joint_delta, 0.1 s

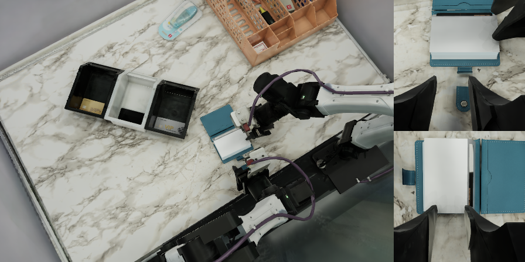R joints 36 79 34 -10 -33 -39, 198 -69 48, 8 74 -67, 100 -10 1, 35. L joints -94 105 56 -40 -64 -87, 121 -4 49, 90 -7 -43, -9 -100 -3, 39. Camera 49 195 1062, 22 -14 -97, -53 -85 0

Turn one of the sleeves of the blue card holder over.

R500517480526493499501 L500500500500500500499
